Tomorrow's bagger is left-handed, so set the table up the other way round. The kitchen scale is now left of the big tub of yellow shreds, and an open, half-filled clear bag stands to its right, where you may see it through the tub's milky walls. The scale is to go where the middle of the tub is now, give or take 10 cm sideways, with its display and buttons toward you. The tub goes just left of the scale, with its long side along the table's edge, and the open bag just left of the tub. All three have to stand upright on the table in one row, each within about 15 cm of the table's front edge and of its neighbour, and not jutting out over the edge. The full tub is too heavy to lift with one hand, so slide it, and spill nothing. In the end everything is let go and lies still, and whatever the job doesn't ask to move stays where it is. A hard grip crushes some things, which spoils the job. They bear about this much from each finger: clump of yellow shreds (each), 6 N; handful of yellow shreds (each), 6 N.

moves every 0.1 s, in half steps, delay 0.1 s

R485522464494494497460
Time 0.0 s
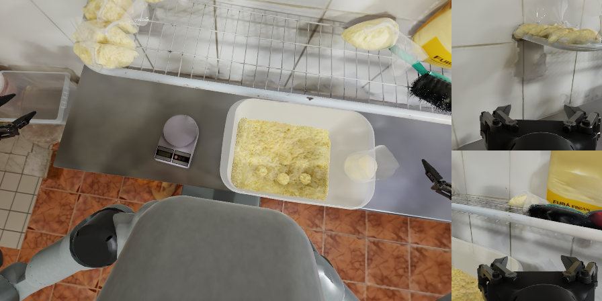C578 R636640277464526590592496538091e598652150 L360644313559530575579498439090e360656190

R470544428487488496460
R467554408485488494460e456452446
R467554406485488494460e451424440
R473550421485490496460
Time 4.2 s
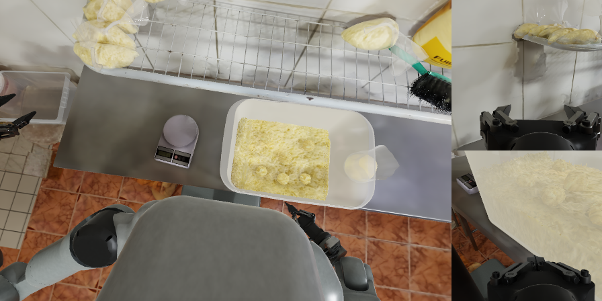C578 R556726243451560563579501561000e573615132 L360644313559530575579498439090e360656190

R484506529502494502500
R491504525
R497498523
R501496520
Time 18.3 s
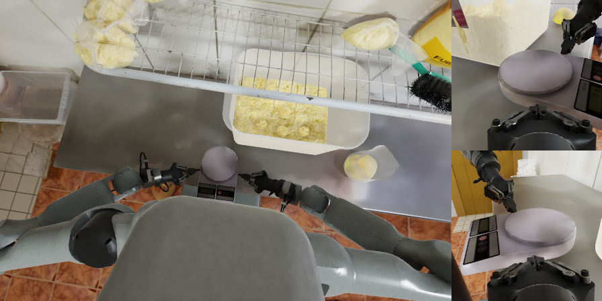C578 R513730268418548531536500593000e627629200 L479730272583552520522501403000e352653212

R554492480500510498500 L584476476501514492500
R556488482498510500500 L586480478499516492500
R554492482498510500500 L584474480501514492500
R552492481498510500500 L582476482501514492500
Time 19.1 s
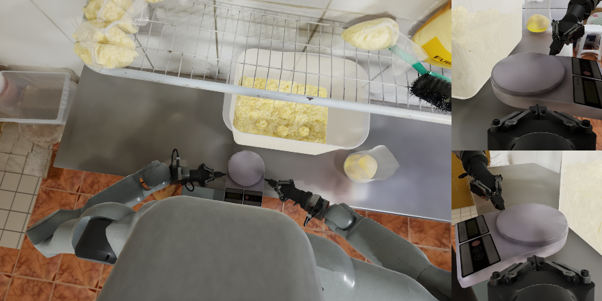C578 R540731264428554544552500585000e622612188 L505730267586551505505501400000e368684217

R547492489498510500500e485480468 L577486489499512494500
R548498497500510500500 L577494489499514494500
R549502501502510500500 L577502489499514494500
R544508496500508502500 L574504492499512494500
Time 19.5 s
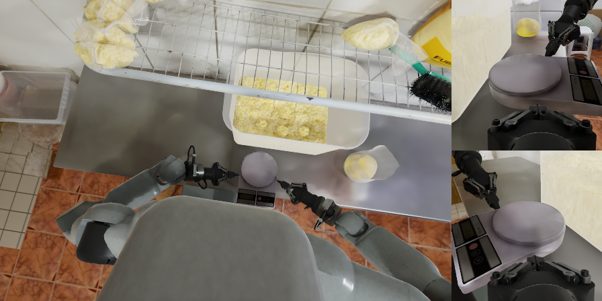C578 R554732263434556550560500580000e620608184 L519731267587550498497501400000e378695224

R520502497 L549500491499508494500
R507510495500500502500e501512492 L537506493499506496500
R503514495500500502500e503518494 L533512493499506496500
R504514499500500502500 L533510493499506496500
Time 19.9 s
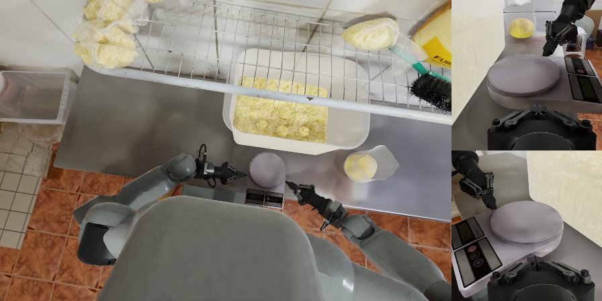C578 R561736263437558552564500577000e620609184 L526734267587549495493501400000e385701227

R492506501 L523504493e522514497
R488506500 L513502492e513508490
R486506500 L507502493
R486506500 L503502494
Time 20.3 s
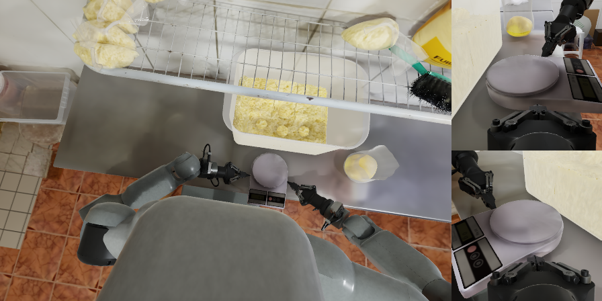C578 R563739263437558552564500577000e621611184 L528737267587549494492501400000e387703228

R490502499 L499500496
R496500501e499512490 L495498497
R500500498e498510486 L492498497
R506502499 L490500497
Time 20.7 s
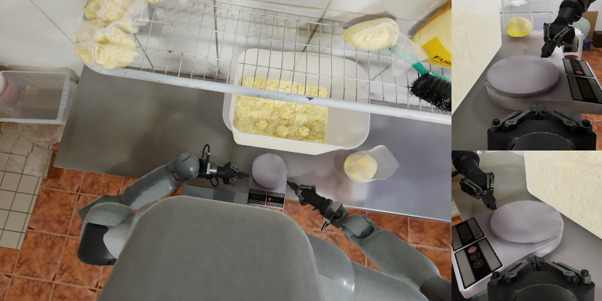C578 R562739263436556552563501577000e621612184 L527737267588548493492501400000e386702227

R510502499 L490502499
R508502499 L494500499
R504502499
hold
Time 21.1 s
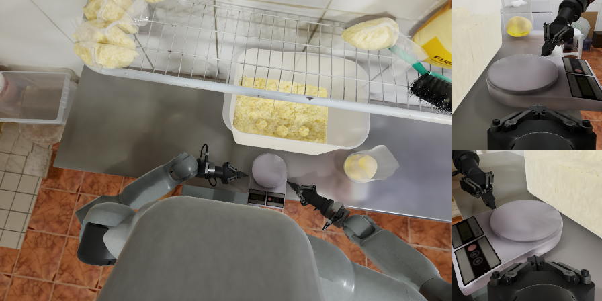C578 R563739263435556552563501578000e620612182 L526737267588548493492501400000e384700227

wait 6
R518458499 L459486510500504500500
R538418499 L418474522500508500500
R563400515499510496540 L396476537502508502500
R571406528497516492540e440446420 L396478537502510502500
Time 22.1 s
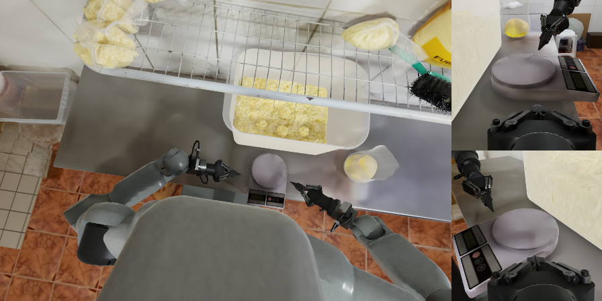C578 R569728263436556552564502577006e616606176 L513733269588547488486500401000e376694228

R568408535495518491540e441458425 L394488537503508504500
R569404545497518490540 L392494539503508504500e453446496
R567404545497516490528 L392498535501508504500e459450496
R569406543497516490517 L392498539501506504500
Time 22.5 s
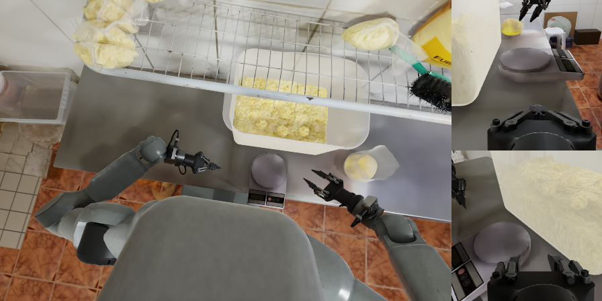C578 R582711271445562556573503568060e606598165 L491730275586548482479501402000e365682230

R572414536497516490505 L392500539501506504500
R575424530495518491500 L394500539501508504500
R589444518493514491500 L402502536503510510500
R598460506493508493500e497504496 L410500533506510515500
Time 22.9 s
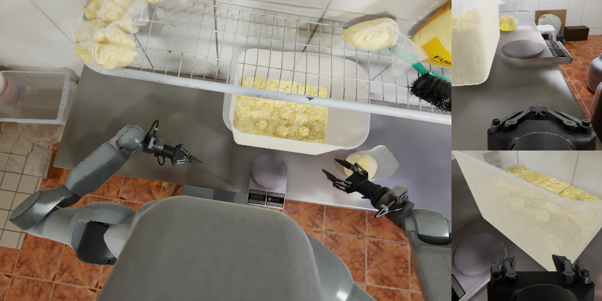C578 R594698276454567558580502560064e601594161 L473729281583550477473501404000e359672231

R610478495493508493500e508512501 L423496529509512523500
R614486492493508493500 L433498526512516529500e486466528
R615492488493508493500 L443496522514518530500
R615496486493508493500 L446496520514518530500
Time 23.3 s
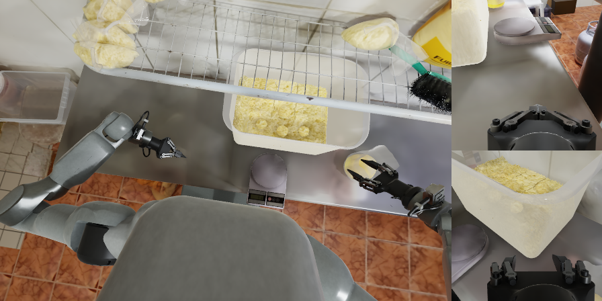C578 R618693275461572557583501555064e603595162 L456730286568567472461501408000e355664236

R569500490495504497500 L456494516512514527500
R526500498 L463494513511512521500e491470525
L473496510508510515500e491468523
L477498509506508513500
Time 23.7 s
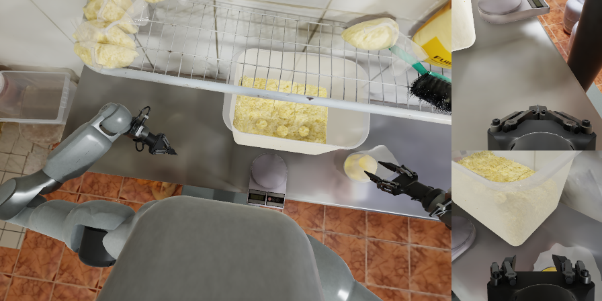C578 R627693274463574556584501554064e605596164 L447729288554579472453501412000e354659241

L488500504503504508500
hold
hold
hold
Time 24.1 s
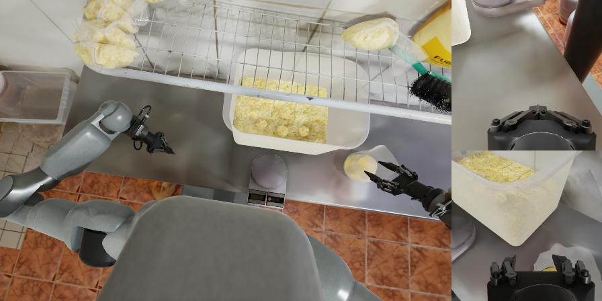C578 R627693274463574556584501554064e606596164 L446729289551581472451500413000e353658242

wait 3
R500528500
R500558500
R497576496
R496576499
R498574498
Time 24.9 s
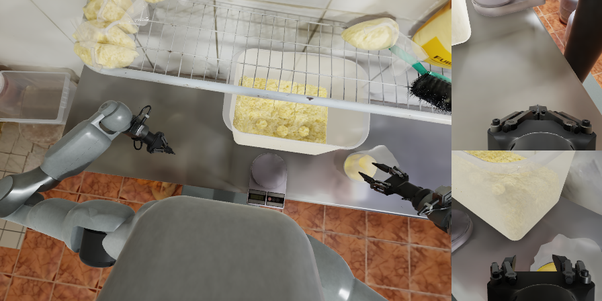C578 R627705273463574556584501554064e609599167 L446729289551581472451500413000e353658242

R498574498
R498546500498500500460
R498516500498500500460
R500500502500500500460
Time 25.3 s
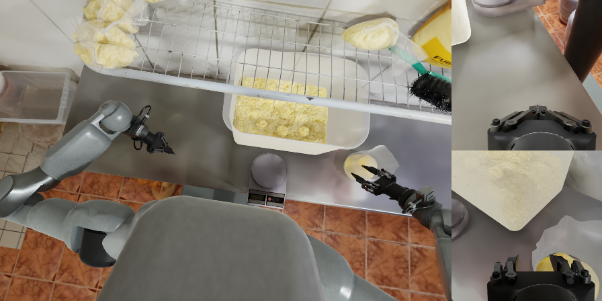C578 R627715273463574555584502554036e612602170 L446729289551581472451500413000e353658242

R502500500500500500463
R502500500500500500475
R500500500500500500488
R500500500500500500493
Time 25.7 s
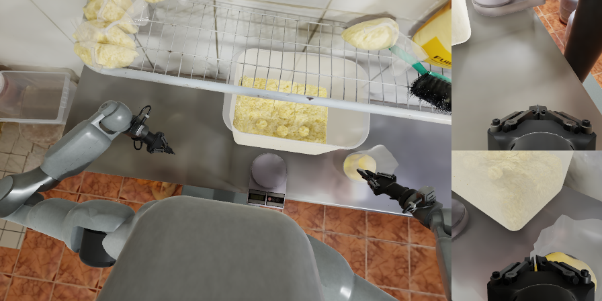C578 R627715273463574556584502554007e612602170 L446729289551581472451500413000e353658242

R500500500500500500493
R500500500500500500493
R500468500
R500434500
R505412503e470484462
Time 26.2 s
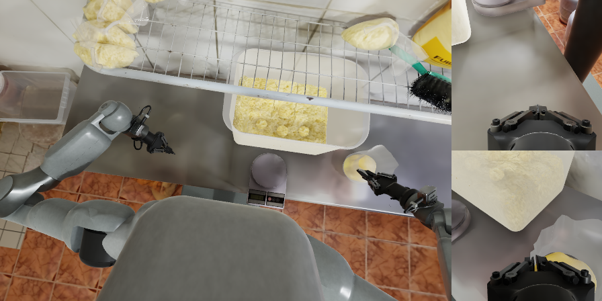C578 R626712273462575555584503554007e611601169 L446729289551581472451500413000e353658242

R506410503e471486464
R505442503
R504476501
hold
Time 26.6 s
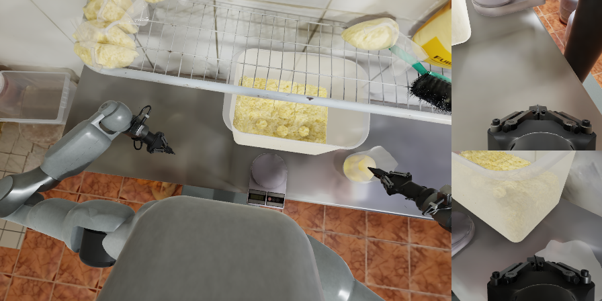C578 R627699273463575555584502554000e607599164 L446729289551581472451500413000e353658242

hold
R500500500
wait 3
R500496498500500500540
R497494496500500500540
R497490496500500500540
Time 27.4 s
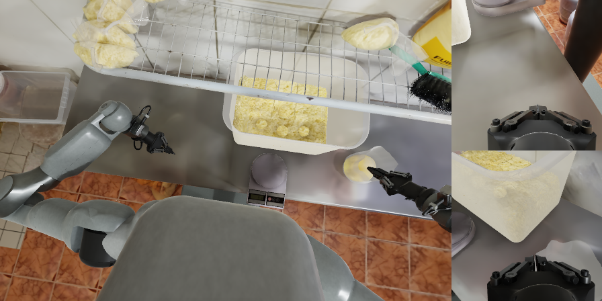C578 R627698273463575555584502554025e606599164 L446729289551581472451500413000e353658242

R497490496500500500540
R498494498500500500528
R498498498500500500517
R498520498500500500505
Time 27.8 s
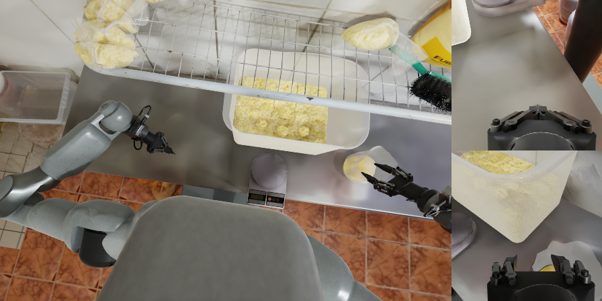C578 R626697272463575555584502554063e606598164 L446729289551581472451500413000e353658242

R500540498
R498562498
R498572500
R496576501
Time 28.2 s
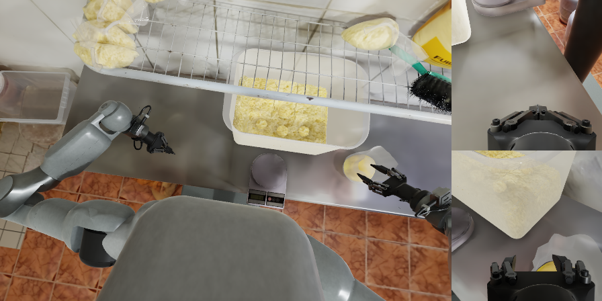C578 R627707272463574556584501554064e608600166 L446729289551581472451500413000e353658242

R496576501
R498548500500498500460
R498520498500498500460
R502504502500500500460
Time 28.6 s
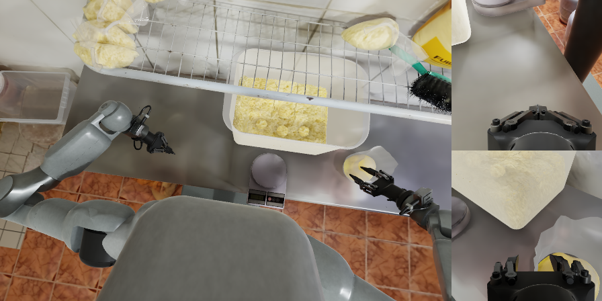C578 R626716272463574556584501555036e611603169 L446729289551581472451500413000e353658242

R502502500500500500463
R502502500500500500475
R500502500500500500488
hold
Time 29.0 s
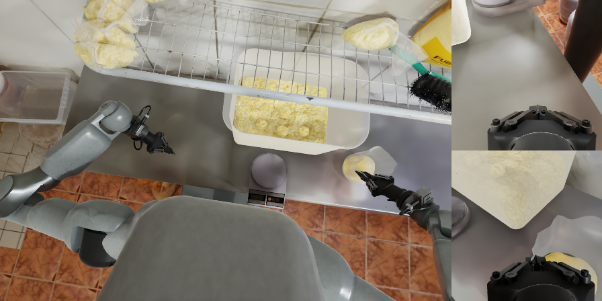C578 R626716272463574556584501554004e611603169 L446729289551581472451500413000e353658242

hold
hold
R500468500
R500436500
R505412503e471486464
